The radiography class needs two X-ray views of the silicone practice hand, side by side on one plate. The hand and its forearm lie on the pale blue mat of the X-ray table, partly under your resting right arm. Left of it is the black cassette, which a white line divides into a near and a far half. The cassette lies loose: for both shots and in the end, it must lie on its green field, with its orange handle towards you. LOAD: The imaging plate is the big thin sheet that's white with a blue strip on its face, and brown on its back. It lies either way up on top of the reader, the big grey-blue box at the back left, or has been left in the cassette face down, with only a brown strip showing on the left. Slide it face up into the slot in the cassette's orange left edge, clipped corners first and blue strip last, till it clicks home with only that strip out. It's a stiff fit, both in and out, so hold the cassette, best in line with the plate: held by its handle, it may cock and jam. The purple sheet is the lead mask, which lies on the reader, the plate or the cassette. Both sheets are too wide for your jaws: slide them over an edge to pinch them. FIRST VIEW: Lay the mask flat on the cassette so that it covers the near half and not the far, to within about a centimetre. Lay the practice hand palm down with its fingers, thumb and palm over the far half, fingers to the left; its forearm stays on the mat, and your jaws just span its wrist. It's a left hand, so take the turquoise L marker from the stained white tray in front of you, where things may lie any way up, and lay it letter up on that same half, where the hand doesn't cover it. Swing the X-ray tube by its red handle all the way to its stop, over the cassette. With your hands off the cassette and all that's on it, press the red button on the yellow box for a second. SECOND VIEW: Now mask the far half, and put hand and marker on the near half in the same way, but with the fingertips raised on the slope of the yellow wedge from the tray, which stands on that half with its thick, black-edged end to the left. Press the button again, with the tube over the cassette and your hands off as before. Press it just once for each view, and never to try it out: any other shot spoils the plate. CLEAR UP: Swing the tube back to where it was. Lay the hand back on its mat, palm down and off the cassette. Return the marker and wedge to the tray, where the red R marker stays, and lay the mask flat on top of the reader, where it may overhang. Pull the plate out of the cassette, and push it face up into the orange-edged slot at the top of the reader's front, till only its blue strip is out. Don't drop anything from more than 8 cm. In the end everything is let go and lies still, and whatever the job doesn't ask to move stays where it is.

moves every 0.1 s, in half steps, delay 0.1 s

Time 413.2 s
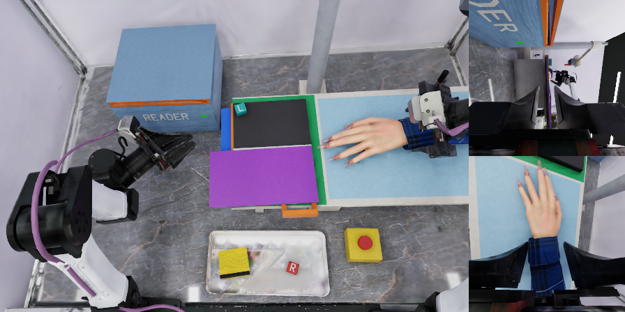C563 R574660343431570519494468595080 L455672348573499568500400499031

R498530501
R499524498
R500516497
R500512497
R499512496
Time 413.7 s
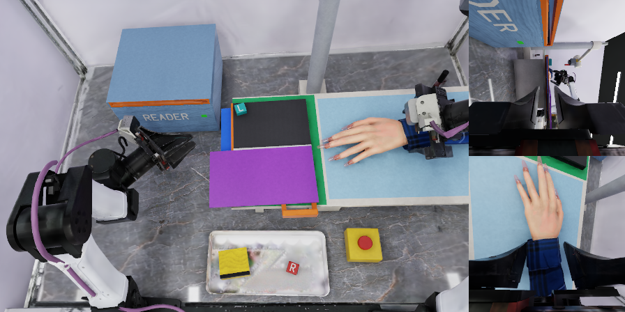C563 R574663344431570519494468594080 L455672348573499568500400499031

R499512496
R499512496
R499510496
R499506496
R500504497
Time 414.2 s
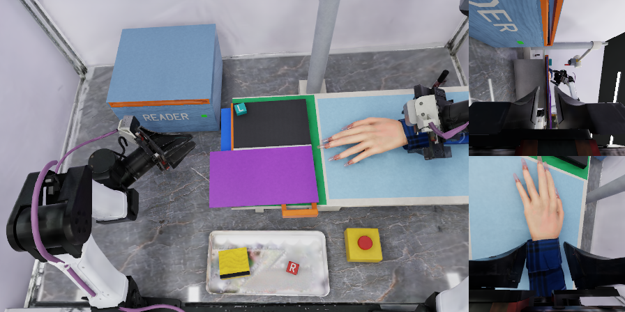C563 R574664344431570519494468594080 L455672348573499568500400499031

R500502497
hold
hold
R500500497497500500470
R500500497497500500470
R500500497498500501477
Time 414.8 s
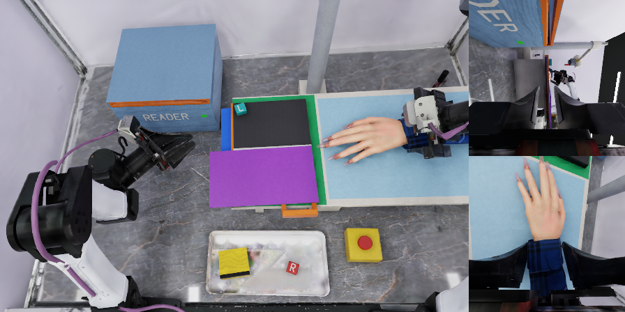C563 R574664344431570519494469595064 L455672348573499568500400499031

R502498499498500501486
R502498499498500501486
R500498500498500501486
hold
hold
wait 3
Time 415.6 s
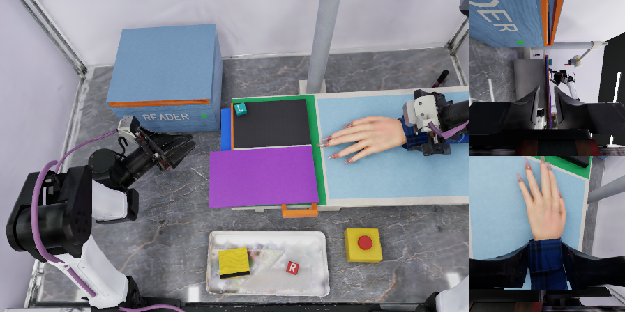C563 R574664344431570518494469595064 L455672348573499568500400499031

hold
R499480493498500501490
R497462487496500501490
R497444490
R496428493
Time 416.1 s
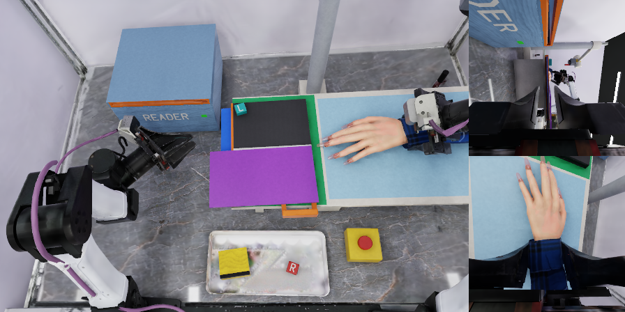C563 R574662343431571516493472596064 L455672348573499568500400499031

R484426506503506500490
R469430519507508499490
R443450528510510499490
R418462536513508500490
R425468535514508501490
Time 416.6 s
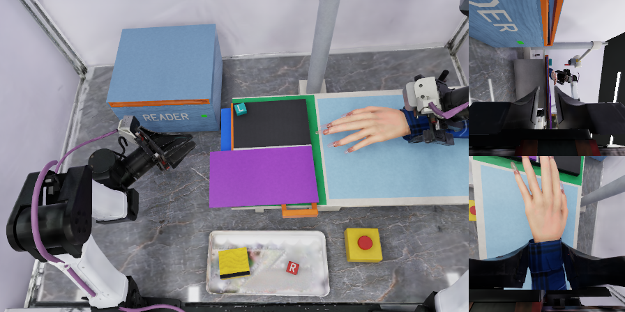C563 R569656345433572515496476597064 L455672348573499568500400499031

R419466538518508503490
R417462535520508504490
R427458531520508504490
R420454532521508506490
R417450535524508506490
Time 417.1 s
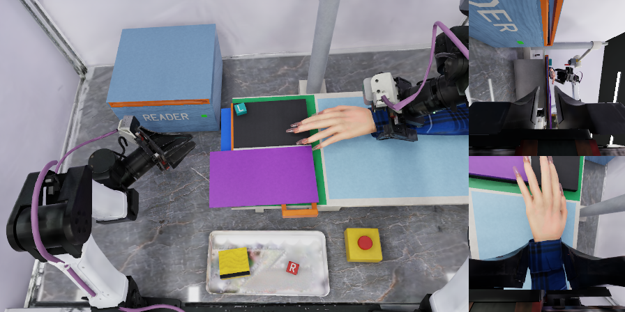C563 R555659349434573514497479598064 L455672348573499568500400499031

R429450534524508506490
R424450534524506506490
R425448535524508506490
R429450537524508506490
R446450536524506506490
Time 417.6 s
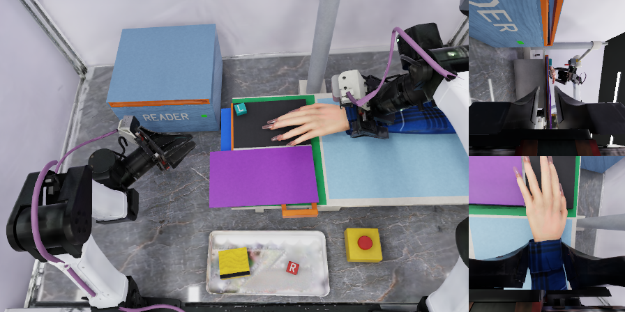C563 R541659351435574515499479598064 L455672348573499568500400499031

R453452535524504506490
R460452537525504508490
R458454536525502508490
R456454535525500508490
R459454535525500508490
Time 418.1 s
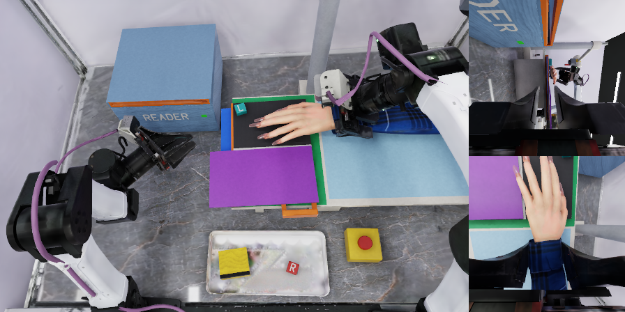C563 R536659351435574516500479598064 L455672348573499568500400499031

R462454538525500508490
R463454540525500508490
R460452540525500510490
R462450538525498510490
R466448537525498510490
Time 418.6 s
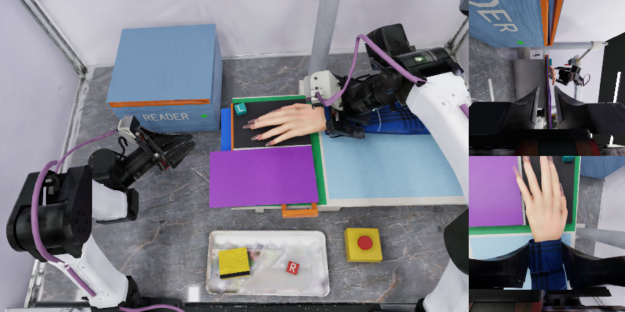C563 R533660352436575515500480598064 L455672348573499568500400499031

R470446536528498511490
R473448533528498511490
R475448532528498511490
R475448532528498511490
R476448531526498509490
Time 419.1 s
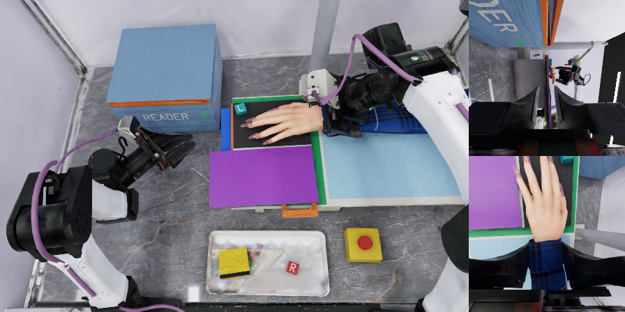C563 R533660352436575516501480598064 L455672348573499568500400499031

R478450530525498510490
R482452526523498509490
R490454525522498507490
R493456519519498507490
R495462515518498506490
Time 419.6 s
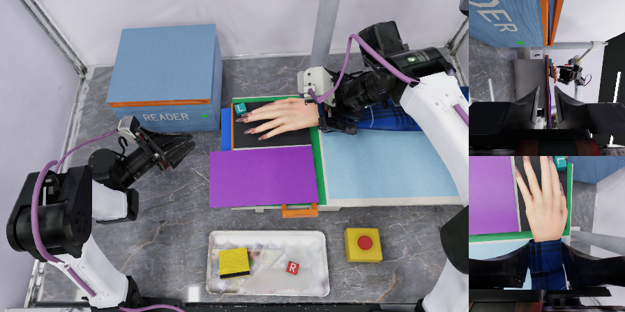C563 R530656355434572521501473596064 L455672348573499568500400499031

R498474510511498504490
R501490504506498500490
R501504502
R503512500
R503512500
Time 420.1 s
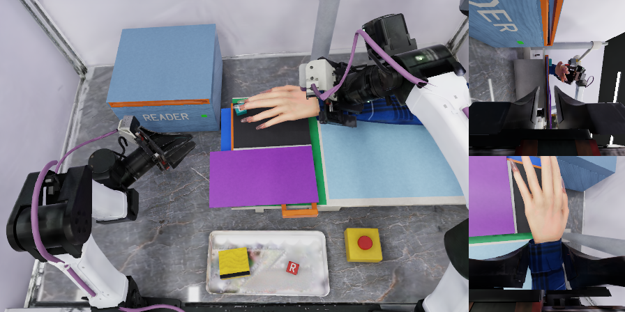C563 R529652356432569524501468595064 L455672348573499568500400499031

R503512500
R503512500
R504512499
R503512500
R502512499
R503512497
R502512499
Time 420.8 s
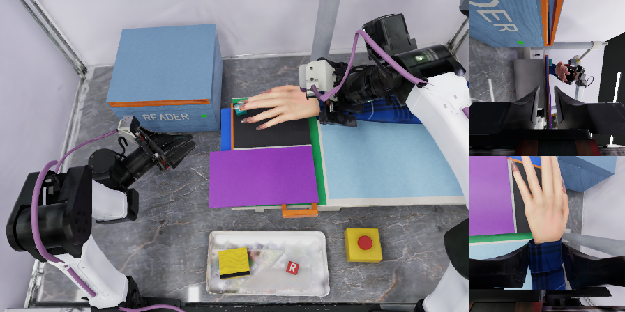C563 R529653356432570524500468595064 L455672348573499568500400499031

R503512500
R503510500
R501524502
R501534504500502500490
R501538507
R501544504
R503534503
R504532502
R506526500
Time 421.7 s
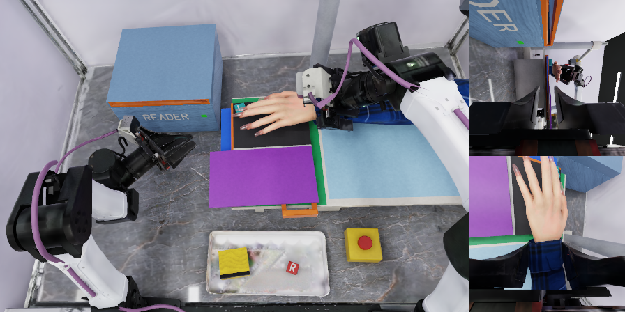C563 R528658357432569523499467594064 L455672348573499568500400499031

R507526496497504500490
R509526492494504500490
R509528489493504498490
R509524489493504498490
R511520491493506498490
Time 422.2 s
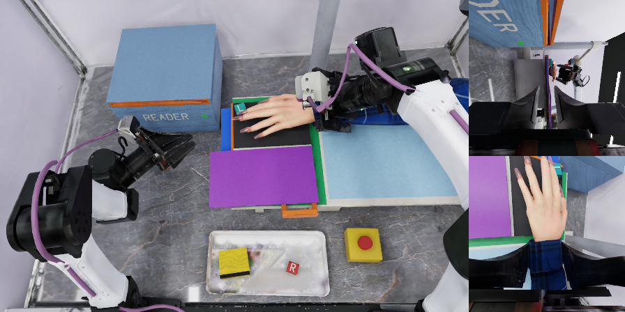C563 R528660357432569523498466594064 L455672348573499568500400499031

R511518491493506498490
R511518491493506498490
R511518491493506498490
R511518491493506498490
R511516491493506498490
R511508491494506500490
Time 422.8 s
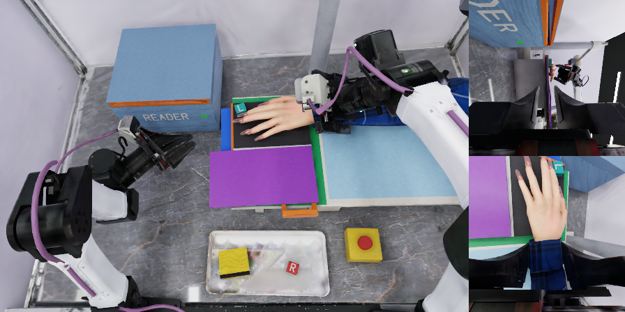C563 R528662357432569523497466594064 L455672348573499568500400499031

R509504492494506500490
R509500492494506500490
R509500492493506498490
R509500492493506498490
R509500492494506500490
R509500492494506500490
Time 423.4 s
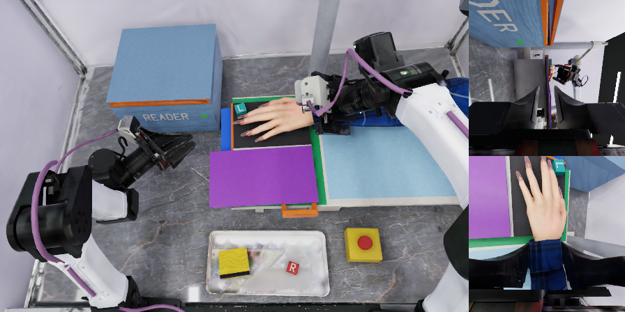C563 R528662357432569523498466594064 L455672348573499568500400499031

R508500491494504500490
R505500493
R502502496
R500502497
hold
R498502504497500500518
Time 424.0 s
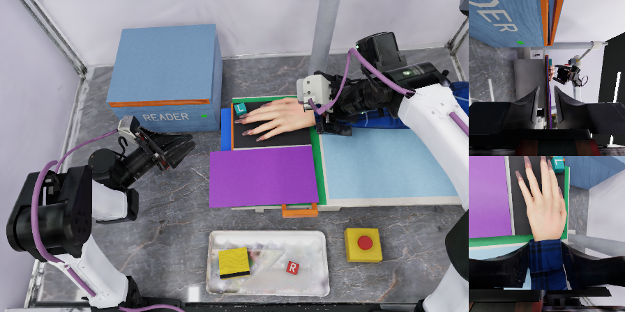C563 R529662356432570524500468595064 L455672348573499568500400499031

R499502511499500498518
R498500513499500498515
R494500518
R489504518506494500500
R486508515506492500500
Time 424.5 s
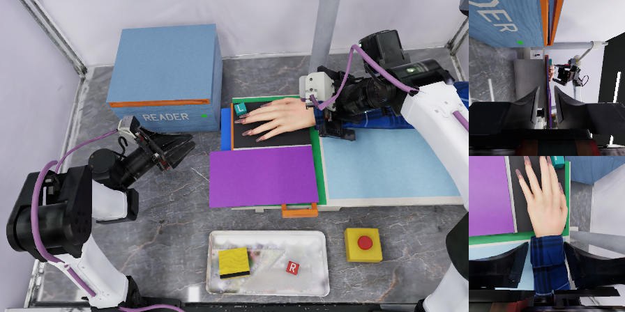C563 R531661355434571523503472596080 L455672348573499568500400499031

R487490506503492500500
R487470500502492499500
R488448495503492500500
R486434493503492500500
R483436496507490502500
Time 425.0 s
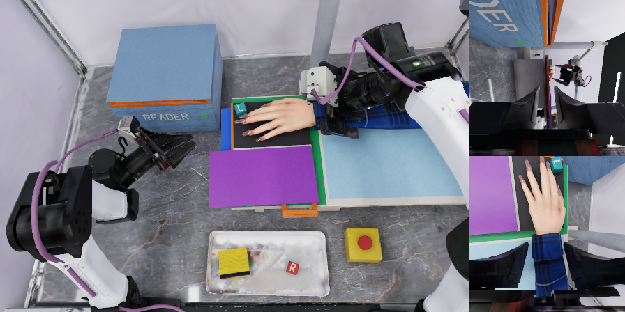C563 R531655354434572522504474596080 L455672348573499568500400499031

R482434500510490502500
R484452509511492506500
R485464516515496511500
R519464516515508524500
R553450513520518536500
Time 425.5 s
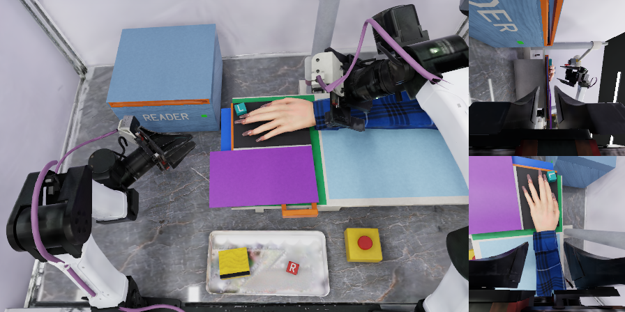C563 R533647352434571524507474596080 L455672348573499568500400499031

R582436509525526544500
R589424511530530548500
R580424516533528548500
R576434521530526548500
R580440532529526546500
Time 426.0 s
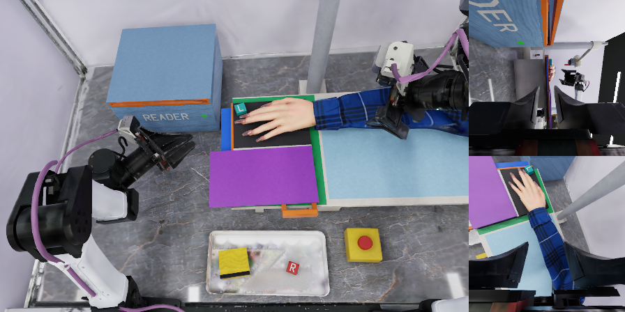C563 R557638348431553550542474587080 L455672348573499568500400499031

R587442536529526546500
R594438538529524543500
R599432536532524541500
R607424529534524537500
R610424521533522535500
